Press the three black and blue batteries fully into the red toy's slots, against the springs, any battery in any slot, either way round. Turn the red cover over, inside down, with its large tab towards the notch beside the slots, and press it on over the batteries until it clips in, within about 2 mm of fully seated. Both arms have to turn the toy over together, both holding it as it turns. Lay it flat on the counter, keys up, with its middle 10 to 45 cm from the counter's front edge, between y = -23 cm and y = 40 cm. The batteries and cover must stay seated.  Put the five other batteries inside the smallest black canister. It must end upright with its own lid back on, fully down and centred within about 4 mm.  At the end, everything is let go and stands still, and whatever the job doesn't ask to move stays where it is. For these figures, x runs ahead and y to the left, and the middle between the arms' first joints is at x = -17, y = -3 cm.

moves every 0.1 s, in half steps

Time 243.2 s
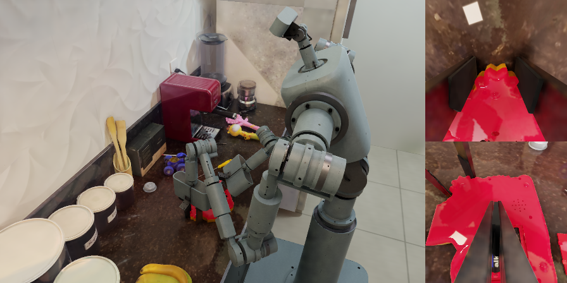C534 R498725485428569491488500599000e611710547 L483736465500600499422501563047e522708406

R491496499
R491496499
R496496500
R499482498501500502525e483500507
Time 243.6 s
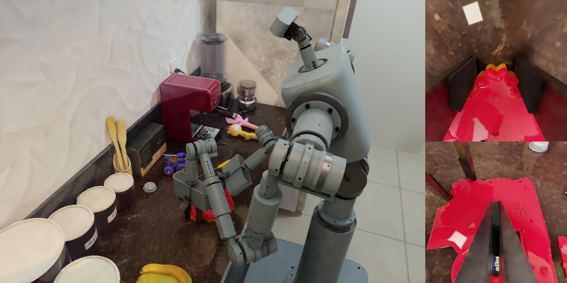C534 R497725485428569491488500599006e610709546 L483736465500600499422501563047e522708406

R499466498501500502525e476498504
R497476499498500501512
R499492498
R500500500
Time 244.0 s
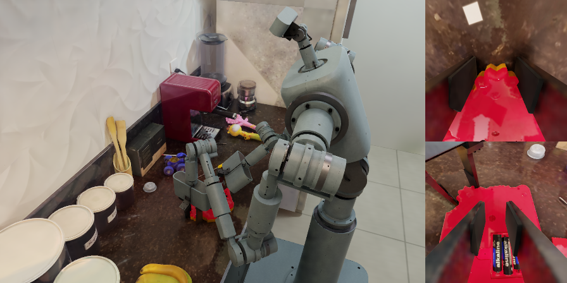C534 R497720485428568491488501599026e607709547 L483736465500600499422501563047e522708406

hold
hold
R506502504501498502475
R512504508502494504475
R513508512503494503492
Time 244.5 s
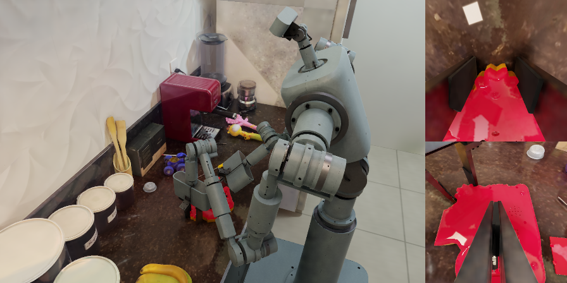C534 R498721486427567490486500599000e608710549 L483736465500600499422501563047e522708406

R509506507
R510506504
R514508503
R516510502
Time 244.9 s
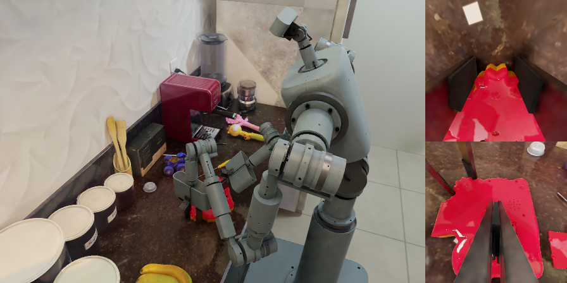C534 R501723487427567489485499599000e610711552 L483736465500600499422501563047e522708406

R513506501
R507508501
R505512502
R503514501
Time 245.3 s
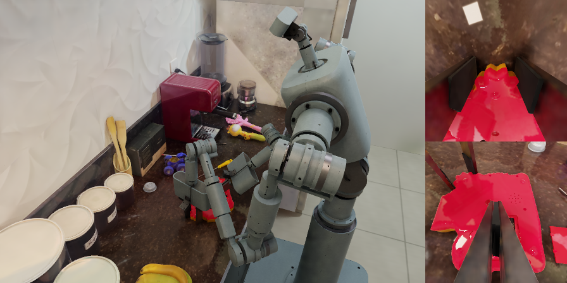C534 R503724487427567489485499599000e612711553 L483736465500600499422501563047e522708406

R500512500
R500510500
R500510500
R501510502
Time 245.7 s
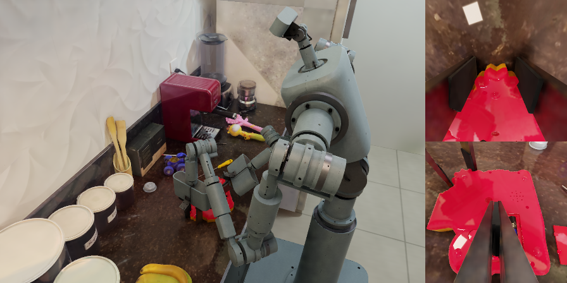C534 R503726487427567489484499599000e613711553 L483736465500600499422501563047e522708406

R501510502e515500494
R500508500e514500492
R502508499
R500510500
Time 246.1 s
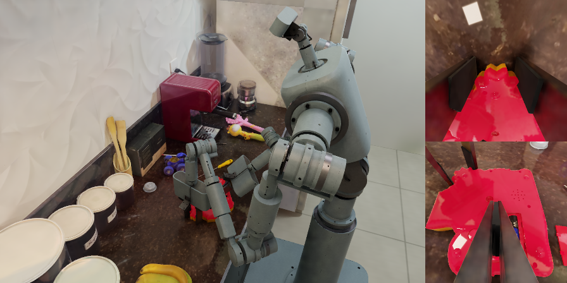C534 R503727486426566489484499599000e615712553 L483736465500600499422501563047e522708406

R500512500
R501510502
R500500500
R500500500
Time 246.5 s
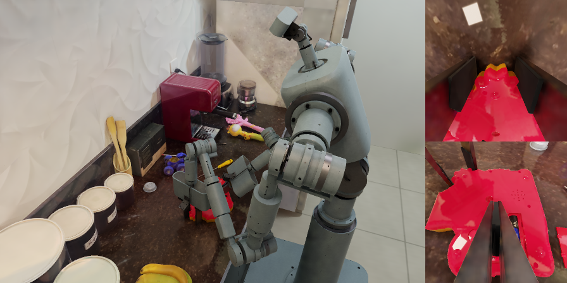C534 R502727486425566489484499599000e615712553 L483736465500600499422501563047e521708406

R501502502
R501500502
R503498501
R503498501
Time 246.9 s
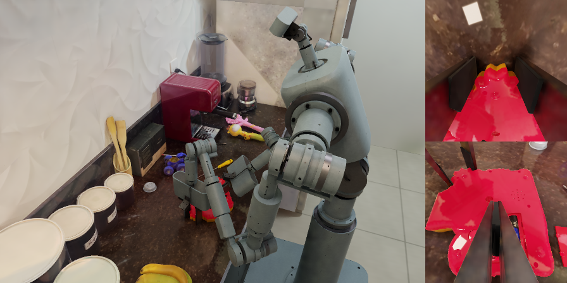C534 R502727487426566489485499599000e615711552 L483736465500600499422501563047e521708406

hold
R500480500
R500458500
R511450506498500501540
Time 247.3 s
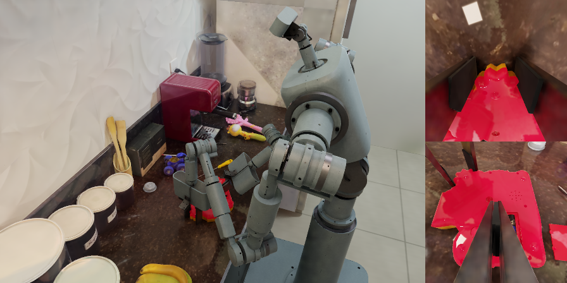C534 R504723487427567489485499599007e614711551 L483736465500600499422501563047e521708406

R526450515498500501540
R515472511501500502540
R501494502501500502540
R500502500500500500524
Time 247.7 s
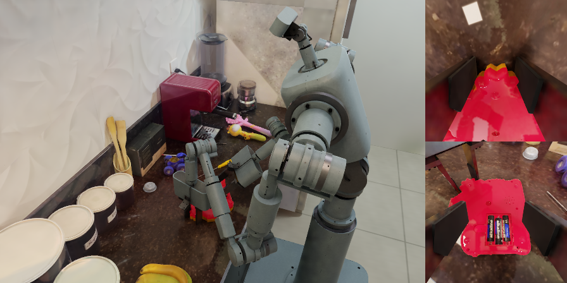C534 R506717489426567489485499599074e615711551 L483736465500600499422501563047e521708406

R500500500500500500505
hold
hold
R497508508500502494500e488498498
R487522527497508477500e460492493
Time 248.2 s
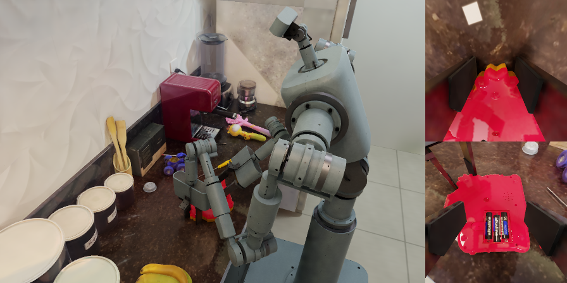C534 R506719491430571490486500599076e612711551 L483736465500600499423501563047e521708406

R481528543493510462500e427486487
R485518543489510453500e409478483
R497500529487506451500e406470482
R505486513485500459500e420472485
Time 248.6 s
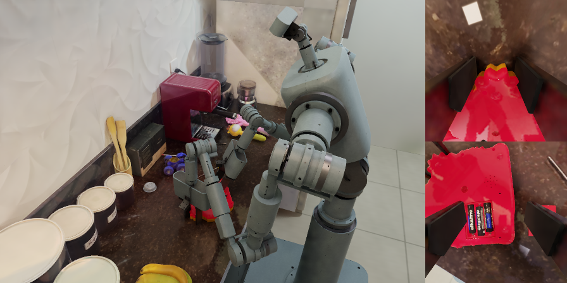C534 R505723498455588488493510599076e597707548 L483736465500600499423501563047e521708406

R505482507489498474500e451480490
R498488501497500493500e481492495
hold
hold
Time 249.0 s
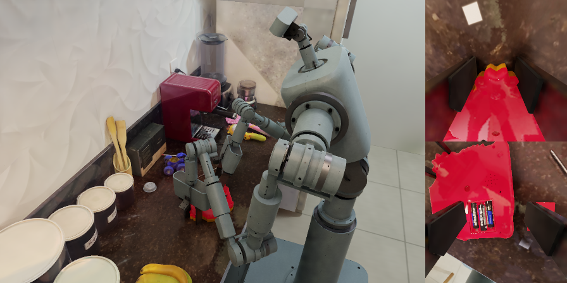C534 R506721498465592483494516599076e589704547 L483736465500600499423501563047e521708406

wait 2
R499508513502500495500e489498505
R498524548511500480500e462488513
R499530582520500464500e431476522
R500518595520502459500e418466527
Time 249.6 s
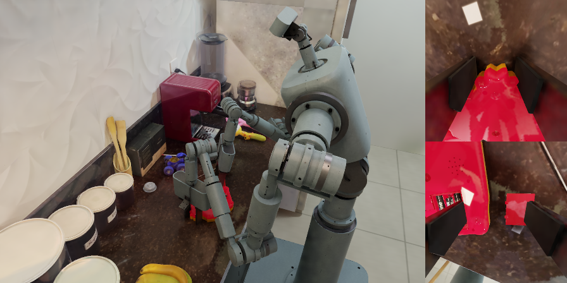C534 R507726511484599493497506600076e581701550 L483736465500600499423501563047e521708406

R503500585517502463500e426466526
R502494553509500475500e450474516
R498494520503500492500e482490508
R500498504
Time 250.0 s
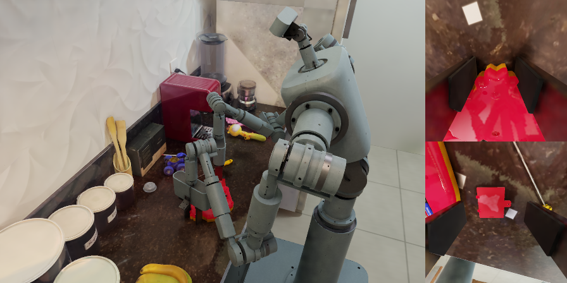C534 R507726520499600499498501600076e572696553 L483736465500600499423501563047e521708406

hold
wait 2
R500508500500500500495
R501516497500500500495
R501520497
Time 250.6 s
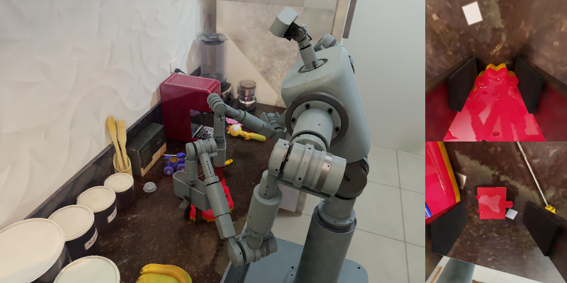C534 R507727520498600499498501600073e573697553 L483736465500600499423501563047e521708406

R500520500
R500518500
R502518499
R502518499
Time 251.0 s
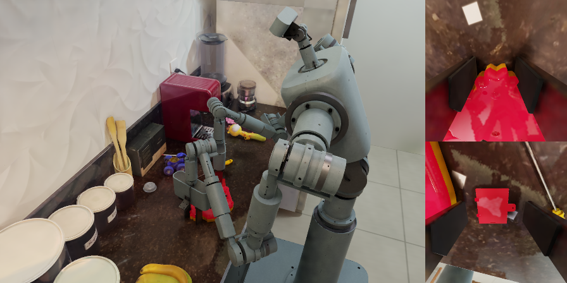C534 R507731519499600499498501600072e575698553 L483736465500600499423501563047e521708406

R502516499
R502508499
R500508500
R498510501
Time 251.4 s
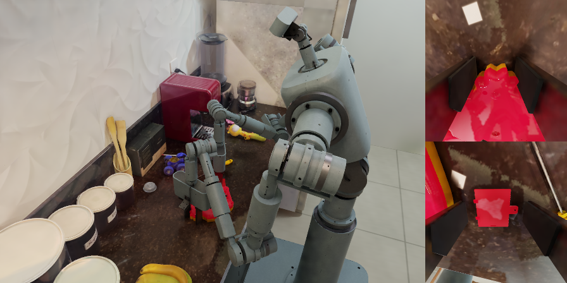C534 R507734519499600498498501600072e576699553 L483736465500600499423501563047e521708406

R501512502
R500510500
R502508499
R502508499
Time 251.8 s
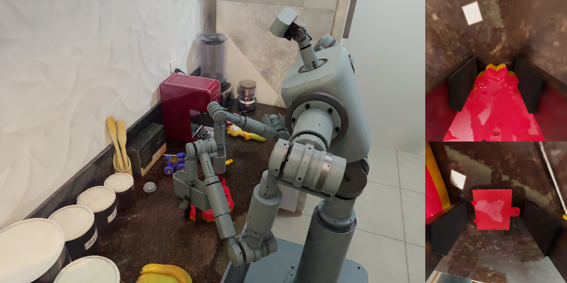C534 R507736519499600498498502600072e577699553 L483736465500600499423501563047e521708406

R500508500
R500506500
R500506500
R501506502
R501504502
R500500500
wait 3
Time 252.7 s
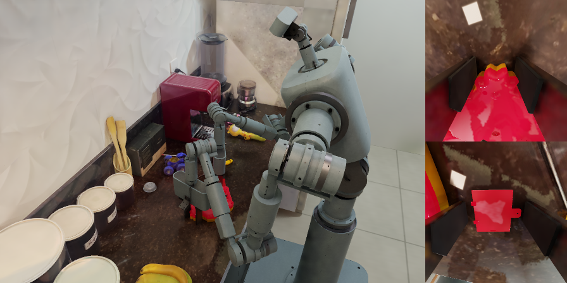C534 R507736519498600498498502600072e577700553 L483736465500600499423501563047e521708406

R500502500500500500480
R500502500500500500480 L500498500
R502502495498498501493 L500496500500500500514
R502496499500500500495 L500498500500500500512
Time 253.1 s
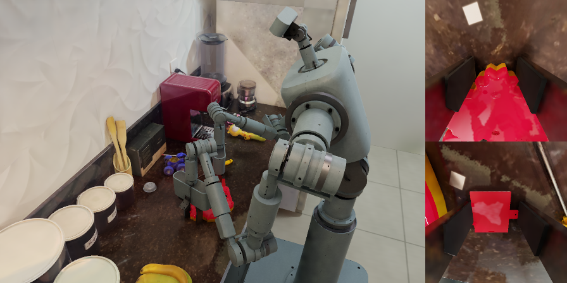C534 R507736520498600499498501600058e577699553 L483736465500600499423501563056e521708407

R505496496499498498495 L500494500500500500509
R502498499500500500495 L500492500
R500460500500500500505 L500470500
R500420500 L500450500
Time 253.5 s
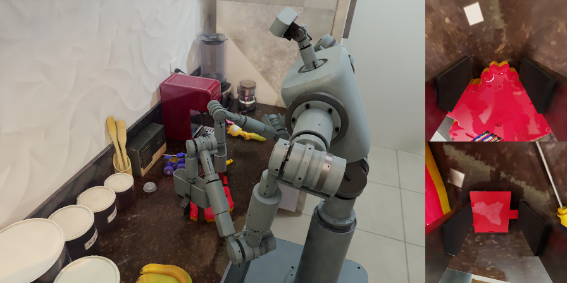C534 R509731520500600500498500600058e576699553 L484731465501600498423502564060e520707409

R495446498499516503500 L498456505
R496486500499534503500 L499468503
R500500500500536500500 L498472501
R501500497499536498500 L498472501
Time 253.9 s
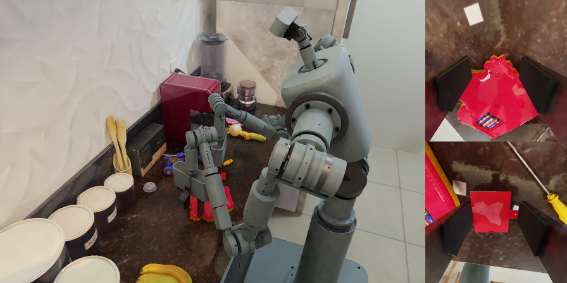C534 R508726520499600499521501598058e575697548 L484724465501600499423501564060e517705412

R501500497499536498500 L499472503
R500500500500560500500 L499484503500544500500e459488478
R500500500500586500500 L499496503500588500500e436482449
R503502497497592499500e515496468 L496500495501598502500
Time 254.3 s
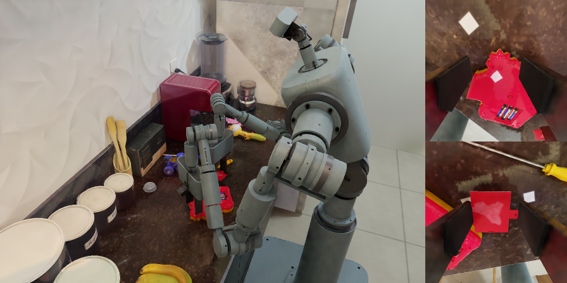C534 R508727520499600500569501573058e578696541 L484721466501600500457501590060e508702409

R502500495497590499500e510496477 L496498495501598502500
R500500500499590498500 L498498494498598501500
R501500497499590498500 L496500495498598501500
R500488489486550508500e512512513 L496500495499596503500
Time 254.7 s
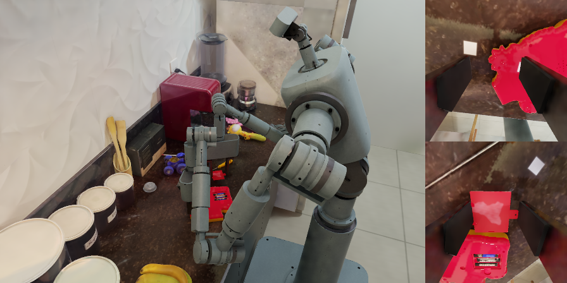C534 R508726520498600498599503516058e581696536 L484721467501600500533500594060e495696399

R494478485475512519500e525524529 L496498495499594503500
R496488495483504511500 L497498497498554501500e480486489
R499488492483504511500 L497500497498554501500e488490492
R495480487475506519500e531524528 L501500502502586499500
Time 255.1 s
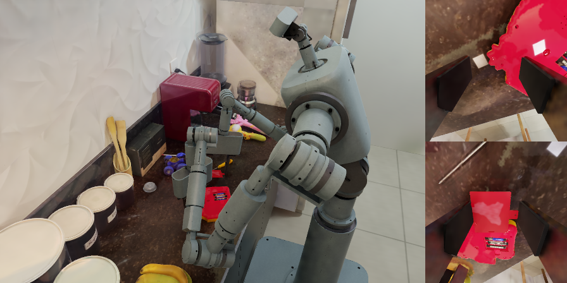C534 R507722517485597482598517509058e586699539 L485721467501600500580499561060e489691394

R500488494483504511500e516522543 L498500496500554500500
R497488499484504513500 L499492507510514494500e511510491
R493478488473506520500 L507482521524506484500e525520483
R497476488472506520500e550524527 L511482526528504480500
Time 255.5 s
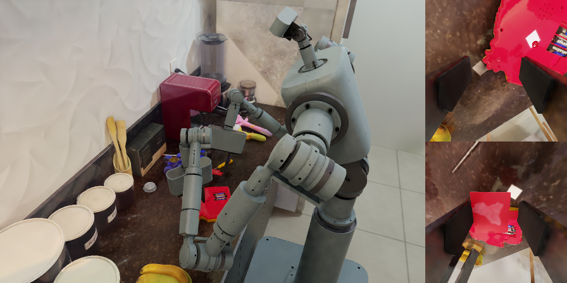C534 R506718514472590467595530501058e593704543 L485719470508599511588487545060e488690390

R497476488472506520500e552526537 L508482525527504480500
R498478490472506520500 L507482521526506479500
R500480489471508518500 L509482522526506479500
R500478489469508519500e569518519 L507482523527504480500
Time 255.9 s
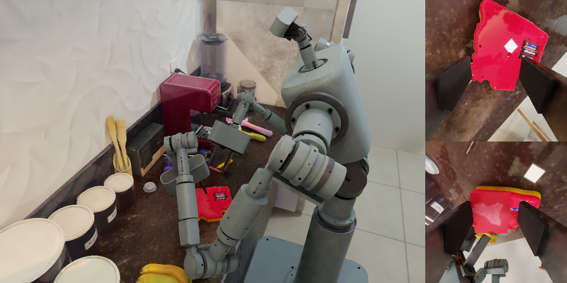C534 R504712511456574449589545488058e606708546 L487714476525592531586464535060e492693385

R499476487470506521500e570518528 L507482523527504480500
R499478492473506520500 L507480521527504480500
R498476490473506518500 L507480521527506480500
R499474487470506521500 L507480521526506479500
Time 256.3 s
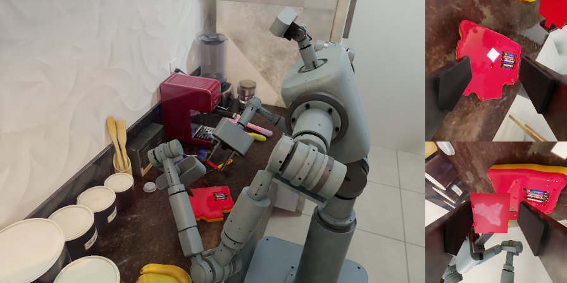C534 R503705508442552437579555473057e621710548 L489710480540578547581445522060e497696382

R500474489470508521500e574500500 L507480523526504479500
R500476489471508518500e564498504 L507480523527504480505
R500478489471506518500 L508478520527506480505
R498476490471506518500 L508480518527506480500
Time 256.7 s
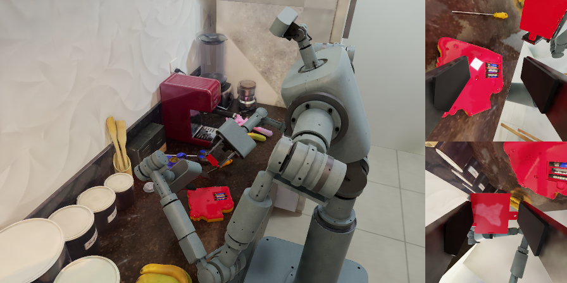C534 R502698505432526432567560456057e635709546 L491705485553560560572431506065e501698382

R499474487471506518500 L507480521526504479500
R499472487471506518500 L507478521526504479500
R500472489470506521500 L507478521528506480500
R500486494483502511500e518498501 L504482516523504482506
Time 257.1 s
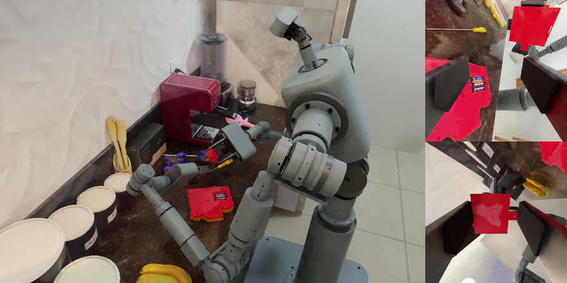C534 R501693503427502432556558441057e642706541 L492700490563538567560421488067e505701385

Re504506520 L505486511516502487506
L505488511513504490500
L504490509511504491500
L501490508510502492500
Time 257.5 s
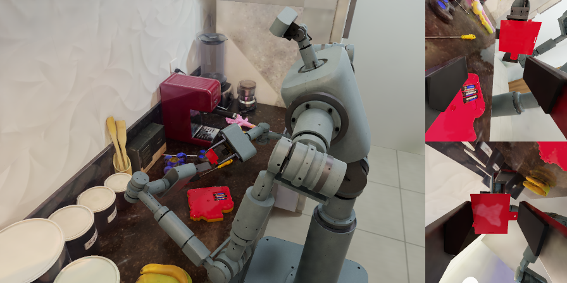C534 R501693503427501431557558441057e643707543 L493698492567527569554418479071e507702388

L501490508510502492500
Re504504516 L502492506510502494500
Re503504518 L502494506508502494500
L502492506508502494500
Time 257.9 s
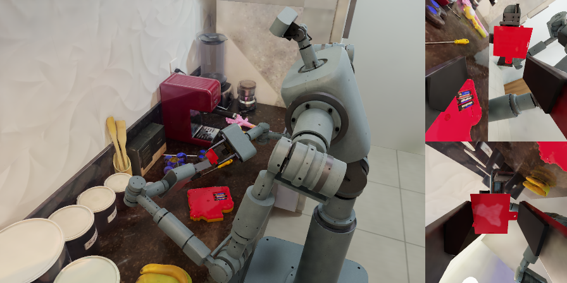C534 R501693503427501431557558441057e643707545 L493697493569518570549417473071e508703390

L502494506507500495500
L502496504505500496500
L502496504505502496500
L500494504505502496500
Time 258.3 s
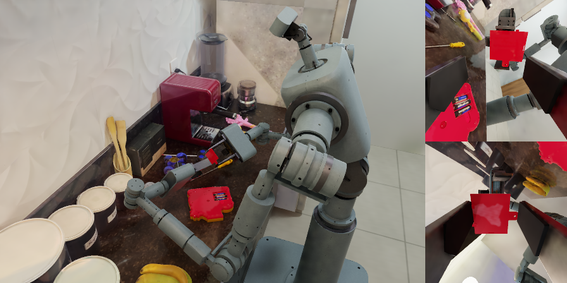C534 R501693503427501431557558441057e643707545 L494695494571512570545417468071e509703392

L501494502505500496500
L501496502505500496500
Re503502512 L502498504
Re503504514 L502496504504502498500
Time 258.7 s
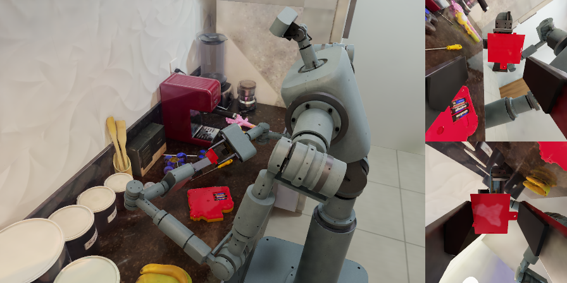C534 R501693503427501431556558441057e643708546 L494694495571508570543417465071e509703393

L501496502506502498500
L502496504505502496500
L502494504505502496500
L499496503505500496500
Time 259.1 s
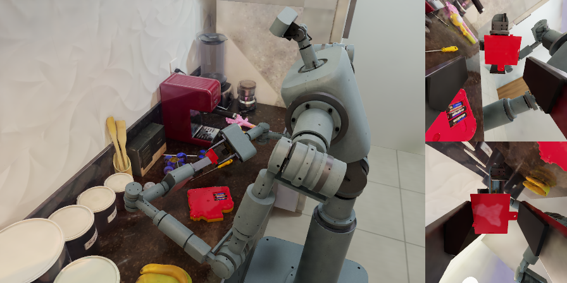C534 R501693503427501431557558441057e643708547 L494694495572503569540417462071e510703394

L501496502
L502496504504502498500
hold
hold
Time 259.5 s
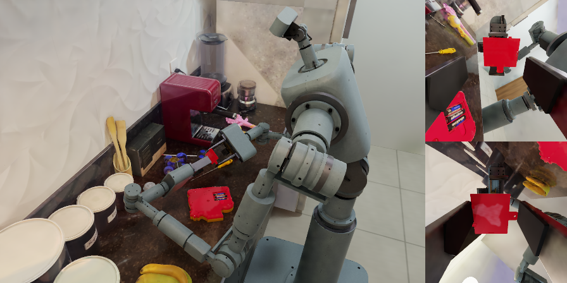C534 R501693503427501431557558441057e643708547 L494693496573501569539417460071e510704395

hold
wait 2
L517496515502498499500e514506507
L546488544503496501500e535516518
L551484546e537516522
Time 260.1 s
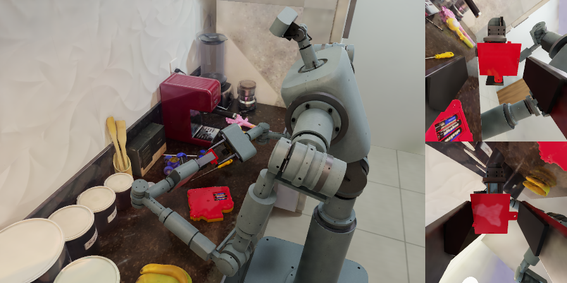C534 R501693503427501431557558441058e643708547 L499691501571501570541418459071e513705397

L526492522e518506512
L506498504
hold
hold
hold
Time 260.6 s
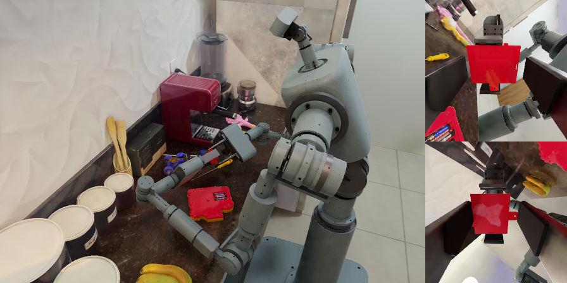C534 R501693503427501431557558441058e643708547 L502690503572500570541418459071e515706399

L500500500501500502479
L500500500501500502479
L500500500500500500493
L500500500500500500494
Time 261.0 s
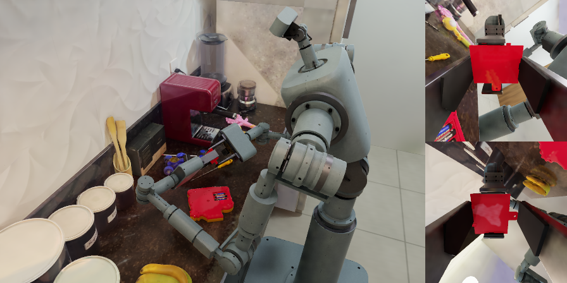C534 R501693503427501431557558441058e643708547 L502690503571501570541418459056e515706399

L500500500500500500494
L500498500500500500494
L500500500500500500504
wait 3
R500500500500500500514
R500500500500502500513
hold
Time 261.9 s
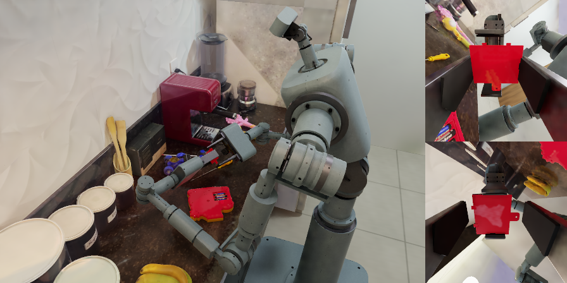C534 R501692503427501432556558440071e643708547 L502690503571501570541418459056e515706399

hold
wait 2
R508500510
R518500517
R514500514
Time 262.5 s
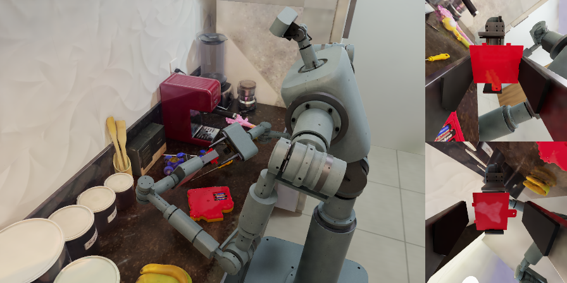C534 R503692505427501432556558441071e645708549 L502690503571501570541418459056e515706399

R531478533500492500493
R552456552500486500493
R554452564502488499491
R556450562500486500492
